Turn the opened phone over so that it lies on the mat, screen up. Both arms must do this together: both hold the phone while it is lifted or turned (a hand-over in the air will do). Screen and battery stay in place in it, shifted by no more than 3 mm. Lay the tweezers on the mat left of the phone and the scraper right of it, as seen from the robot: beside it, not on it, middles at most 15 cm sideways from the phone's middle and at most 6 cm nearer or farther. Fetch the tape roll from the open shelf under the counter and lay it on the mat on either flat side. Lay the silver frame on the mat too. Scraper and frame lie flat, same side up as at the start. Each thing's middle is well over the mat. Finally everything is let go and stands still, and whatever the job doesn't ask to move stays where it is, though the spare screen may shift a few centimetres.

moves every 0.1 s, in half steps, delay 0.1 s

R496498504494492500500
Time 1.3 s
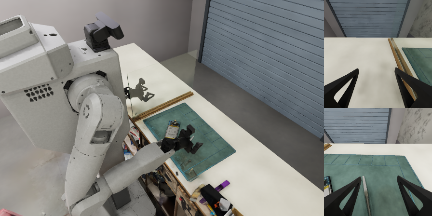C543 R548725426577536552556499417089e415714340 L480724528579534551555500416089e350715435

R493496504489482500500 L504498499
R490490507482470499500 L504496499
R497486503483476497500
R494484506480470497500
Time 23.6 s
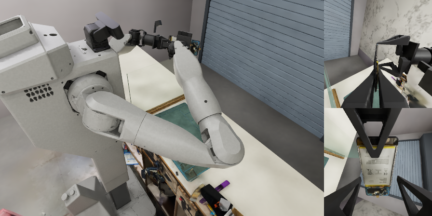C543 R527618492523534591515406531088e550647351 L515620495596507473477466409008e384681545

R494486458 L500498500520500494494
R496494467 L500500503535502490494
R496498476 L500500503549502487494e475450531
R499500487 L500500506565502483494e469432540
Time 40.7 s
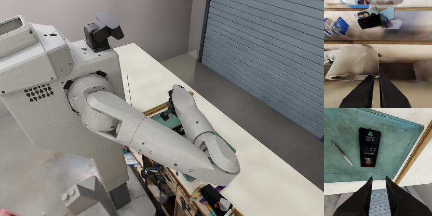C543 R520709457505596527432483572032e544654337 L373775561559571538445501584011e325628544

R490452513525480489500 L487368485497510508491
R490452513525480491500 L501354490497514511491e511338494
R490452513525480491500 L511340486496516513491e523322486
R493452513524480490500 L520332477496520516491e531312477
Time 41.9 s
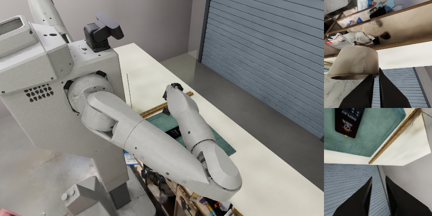C543 R515683465503575567409474532032e541648323 L386715551556580523468495595011e334566533

R494478506510490496500 L532450484503510506491
R493468507513486493500 L554434483507514504491
R492454514517480489500 L572416478510520504491
R490440518520476486500 L595398473510524504491
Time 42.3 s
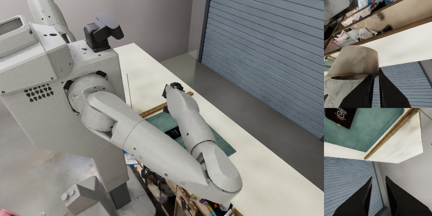C543 R513678467499568573405476521032e540647322 L395704547555581520478491597011e339554527

R492438517518476484500 L595392475513524504491
R489438517518476484500 L585400477511522506491
R489438517518476484500 L588400474511524506491
R489436517517478483500 L590400477513522504491e539430423
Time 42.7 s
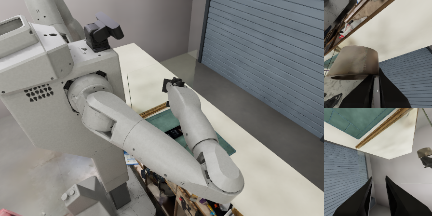C543 R510666471491558581401484500032e541644321 L415684542556581515495485599011e346539516

R490438516515478482500 L589400476513522504491e536436421
R489436517513476482500 L585402474511522506491
R489438517511476483500 L586400478513522504491
R490438518513478482500 L588400480514522503491
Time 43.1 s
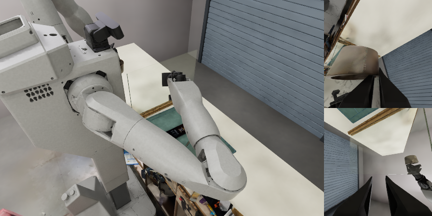C543 R507654473483552584402496483032e542641322 L434665536556582512512478597011e352528502

R490440518510480482500 L588402480514522506491
R489444517508482483500 L592406478514524506491
R490444518508482483500 L596406483514524506491
R490450516506482483500 L600418475511524506491
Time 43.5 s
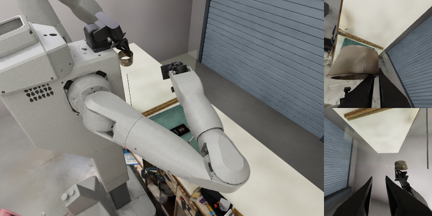C543 R505643476477549584405509469032e545637326 L453646529555583508530472591011e357522490

R492452514506484483500 L605424471514524506491e540484488
R492454514504486484500 L610438466513526507491e555486501
R490456513504486484500e514464523 L612452458511528508491
R492460511503488486500e513462521 L616468457511528511491
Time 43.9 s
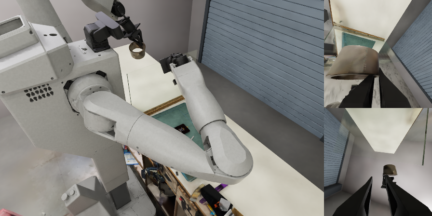C543 R503635478473549583411520459032e548633331 L474631521553585505548466581011e365519487

R494458511503488486500 L616476454513528513491
R494462511504490487500 L609488456511526511491e600492512
R496470510503490489500 L600498459510524510491e596498514
R493474507501492490500 L586504464507522510491
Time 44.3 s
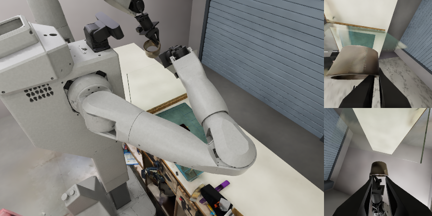C543 R501628479470550581417528452032e550627334 L497626510548588501565464567011e384516487

R497476508503494492500 L576506471507518510491
R496478507501494493500 L564504476507516507491
R496482507501494496500e504472507 L554504477506514506491
R499486507501496496500e503472506 L537504486504510504491
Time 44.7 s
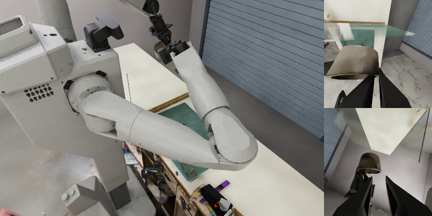C543 R500624480469551580420532449032e551625337 L511626504543590499575465556010e398516487

R499484504501496496500 L528502491504506504491
R500488503 L516502496
R500496503 L508500500e506502506
Le499502510
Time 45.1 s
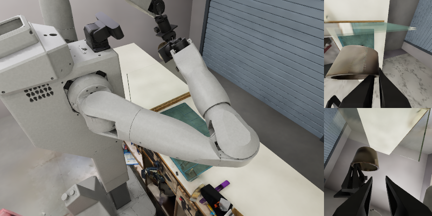C543 R500622480468552580422533447032e551621337 L515626502541591499578466553010e403517487

hold
hold
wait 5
R493508516501502499500
R489514531
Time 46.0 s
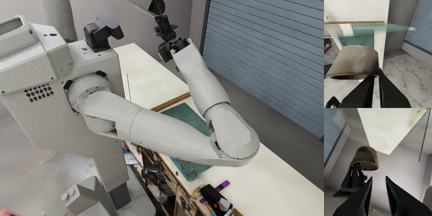C543 R500622481469551580422534447032e551622338 L515626502541591499578466553010e403517488

R480524545499500499500
R478532551497500497500
R480532548
R478530540e510496547
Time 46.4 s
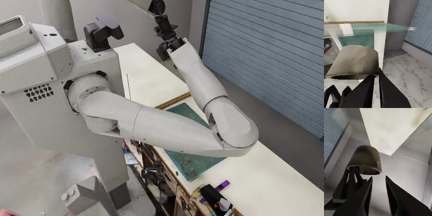C543 R498626490471552581422536448032e553622347 L515626502541591499578466553010e403517488

R486524528e506490531
R492514520
R497496511
R500500506
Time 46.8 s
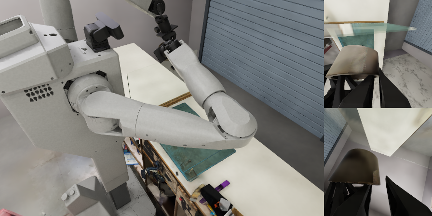C543 R495631495470552580423536448032e555622353 L515626502541591499578466553010e403517488

hold
hold
R500500500500502500468
R500500500500502500468
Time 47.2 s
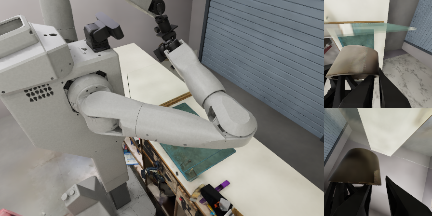C543 R495630495470552580422536448025e555622354 L515626502541591499578466553010e403517488

R499502499499500501482
R497502497499498501490
R497502497499498501490
R497502497499500501490
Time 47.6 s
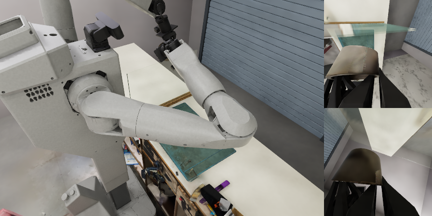C543 R496630495471552580422536449011e555622354 L515627502540592500578466553010e403517488

hold
hold
hold
hold
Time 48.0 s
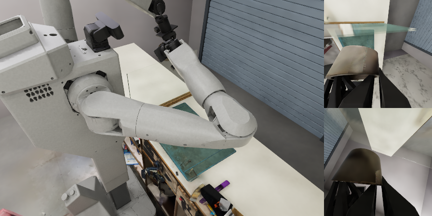C543 R496630495471552580422536449011e555622354 L515627502540592500578466553010e403517488

L500500497499502499521
L500500497499502499521
L500500500500500500518
R504498504 L497502503
R504498504
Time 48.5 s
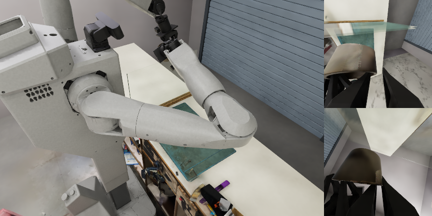C543 R495631495470553580422534448010e555622354 L516626502541591499578465552029e403517488

R503498503
hold
L494480494
L490460490
L479434490
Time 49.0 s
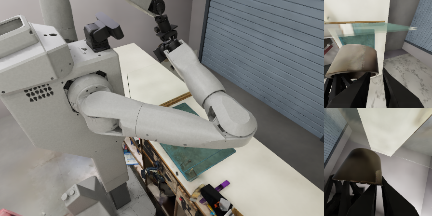C543 R495631495471553580422535448010e555622354 L514626501540592499579467552029e402517487

L472416494
R513512490497504500490e497486480 L472420503
R527524479494510503490e494488466 L475430509
R552542459492520506490 L479452510e453502504
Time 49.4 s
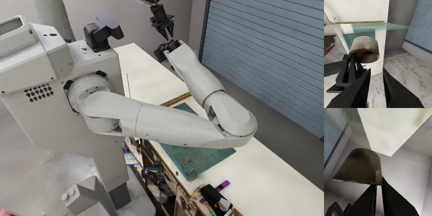C543 R496633495471553580421534449010e554622352 L509612500540592498579466552029e392515484

R570550446490528507490 L484468507e465502510
R585580435482534510490 L493482504
R590598432477538514490 L497492500
R582612449476544516490
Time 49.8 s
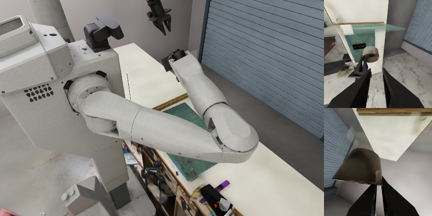C543 R509643485485559579411527463010e552624340 L507607501541591498578466553029e386515485

R572624464476548516490
R544636490476546519490e501536516
R527644510475544520490e510540547
R517638528475544517490
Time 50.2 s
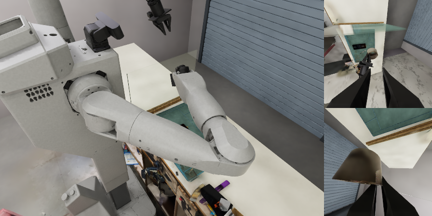C543 R524668479504571570401513493010e549632336 L507607501541591499578466552029e386515485

R514630540479544516490 Le494504511
R506642537476542519490 Le494504514
R504646533475542520490
R506630534477540517490
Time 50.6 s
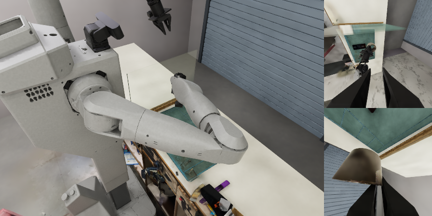C543 R529694485518582554403504525010e551643351 L507606501541591499578466552029e385515485

R506616534482536516491
R503600528486528511490
R504588521489522509491e478566545
R500572511492512506491e477560523
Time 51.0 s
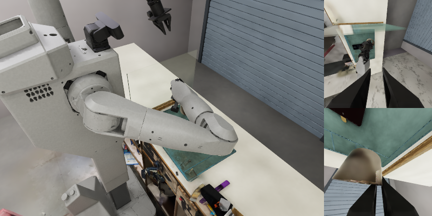C543 R532716491522589539412501547010e550654365 L507606501541591499578466552029e385516485

R493570504494506506491
R493556496
R497536497
R499520499 Le496504513
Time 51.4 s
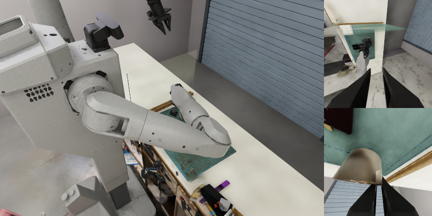C543 R532728491521591535414501551010e547662368 L507606501541591499578466552029e385516486

R500512503e490520496 Le496504513
R499510501e492518497
R496510499
R493510496
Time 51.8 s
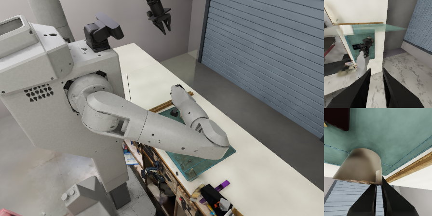C543 R533728492522591536414500551010e546664367 L506606501541591499578466552029e384516487

R496504499
hold
hold
R499502499501500501523
R499502499501500501523
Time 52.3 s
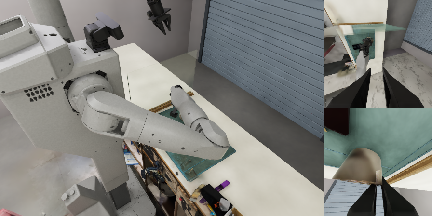C543 R532729492522591536414500551011e546664367 L506606501541591499578466552029e384516487

R499502499500500500519
hold
hold
hold
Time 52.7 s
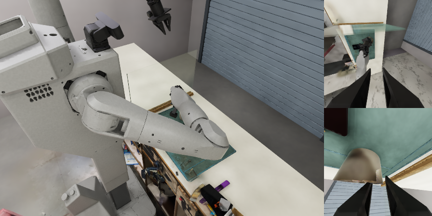C543 R532729492521591536414500551031e546664367 L506606501541591499578466552030e384516487

hold
R500482500
R500464500
R500448500
R506438500
R511452483497500500500
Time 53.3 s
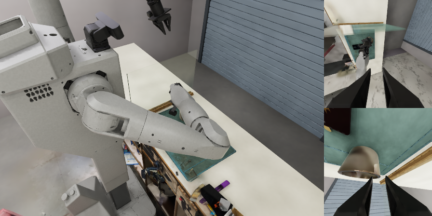C543 R531724492521591536414500551031e546663367 L506606501541591499578466552030e384516487

R510472467494500503500
R514494438489502506500
R518506416486504509500
R522514390480504511500
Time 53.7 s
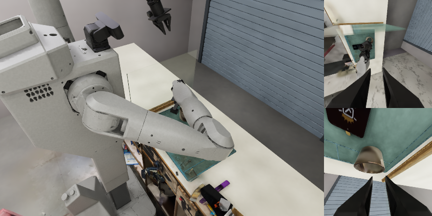C543 R532719484518593531414499551031e548658361 L506606501541591499578466552030e384516487

R525518373479504513500
R525516367479504513500
R528514370477506511500
R525512381479506510500
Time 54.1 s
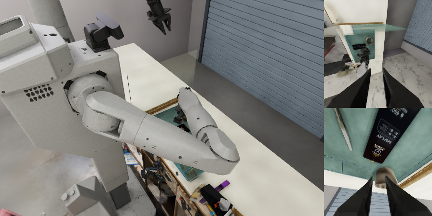C543 R535723460509598517415499553031e547654345 L506606501541591499578466552030e384516487

R522508392482504510500
R517510409484502510500
R518514419487502507500
R512522442490502504500
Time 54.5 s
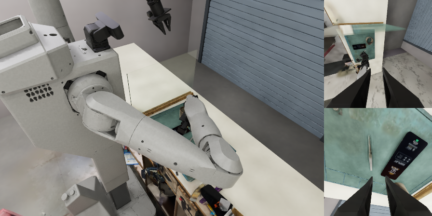C543 R538726440502600504417500555031e544650332 L506606501541591499578466552030e384516487

R507530459493502504500
R503530480
R500530489
R499518496
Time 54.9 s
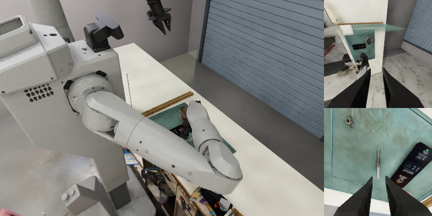C543 R540730434501600501417500556031e543649328 L506606501541591499578466552030e384516487

R499506499
hold
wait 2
R501516501
R501534501500502500500
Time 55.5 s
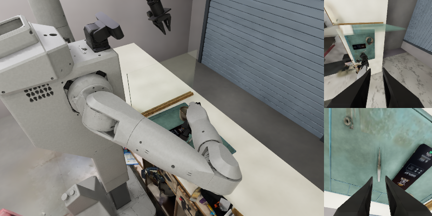C543 R540732433500600500417500556031e542650328 L506606501541591499578466552030e384516487

R499544499
R494542497
R496530499
R500520500
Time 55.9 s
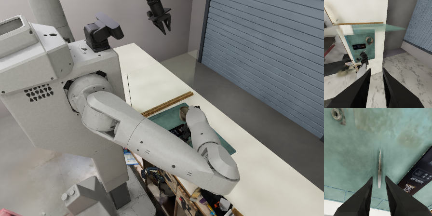C543 R540739433500600500417500556031e542653329 L506606501541591499578466552030e384516487

R499510501
R499504501
hold
hold
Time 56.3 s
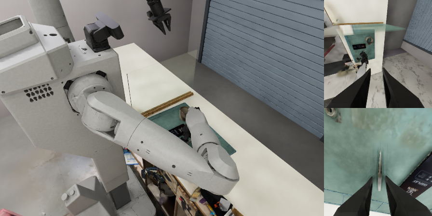C543 R540740433500600500418500557031e542654329 L506606501541591499578466552030e384516487

hold
R499502499500500500469
R499502499500500500469
R500500500500500500482
R500500500500500500493
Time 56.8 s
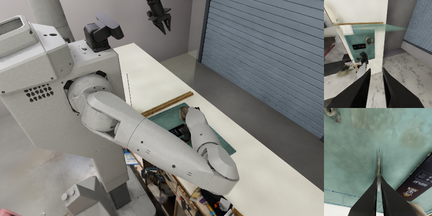C543 R540741433500600500418500557008e542654329 L506606501541591499578466552030e384516487

R499500499500500500493
R500500500500500500493
R500482500
R500462500
R496444504500502500493
R500430511
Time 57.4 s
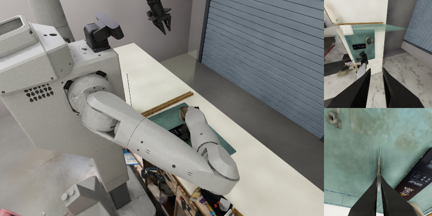C543 R538738433499600499418499557008e542653329 L506606501541591499578466552030e384516487

R487444533503510497493
R471464550503516500493
R442486575503520500493
R420494595501524501493
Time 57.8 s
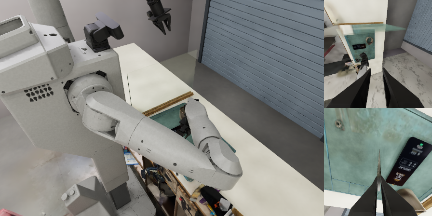C543 R536729439501600500424501565008e544651334 L506606501541591499578466552030e384516487

R411496604501524501493e508562606
R413498602501524501493e499566606
R420506587500524503493
R424510574499520504493
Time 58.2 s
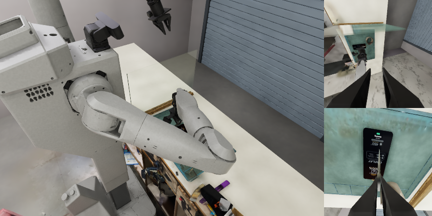C543 R521728457501600501438500578008e546660351 L506606501541591499578466552030e384516487

R447514560501514501493
R462522550500512500493
R479538527500508500493
R492548511
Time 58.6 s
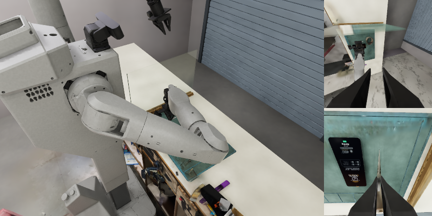C543 R511731468500600501447499585008e544667364 L506606501541591499578466552030e384516487

R496544501
R500536497
R503520500
R500512503
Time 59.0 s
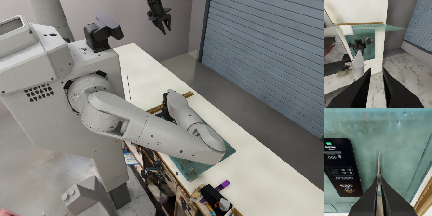C543 R511740468500600500448500585008e543670365 L506606501541591499578466552030e384516487

R500504503
hold
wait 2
R500500500500500500540
R500500500500500500540
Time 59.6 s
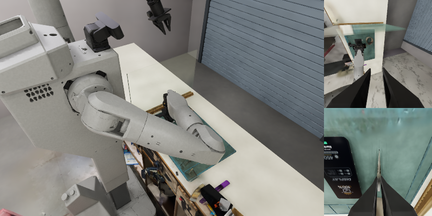C543 R511741469500600500447500585012e542670366 L506606501541591499578466552030e384516487

R500500500500500500535
R500500500500500500514
hold
hold
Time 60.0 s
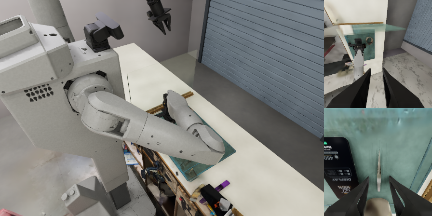C543 R511741469500600500447500585049e542670366 L506606501541591499578466552030e384516487

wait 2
R500480500
R500460500
R504434493
R511414489501504499500
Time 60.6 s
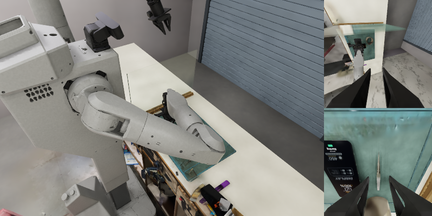C543 R509737468499600499447500585049e543669365 L506606501541591499578466552030e384516487

R530426462501510499500
R536446440501514499500
R550474406499522499500e509450397
R556494381497528500500e498448374
